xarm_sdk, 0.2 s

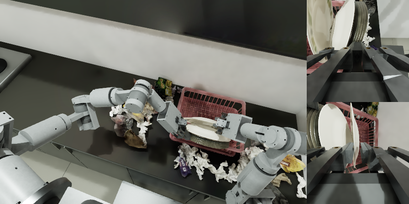R 470 -150 247, 50 26 -83, 86 -1 51, 15. L 390 -41 189, 1 -58 -82, -100 -4 1, 0. Camera 15 -10 981, 53 18 -83, 33 -94 0
right.set_servo_cartesian([469.9, -150.0, 246.8, 148.3, -13.3, 97.1])
right.set_gripper_position(175)
left.set_servo_cartesian([390.3, -40.8, 188.7, 179.4, -35.3, -87.6])
left.set_gripper_position(0)

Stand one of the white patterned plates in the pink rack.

right.set_servo_cartesian([474.4, -151.0, 247.7, 145.1, -12.7, 97.4])
right.set_gripper_position(0)
left.set_servo_cartesian([390.3, -40.7, 188.6, 179.5, -35.2, -87.7])
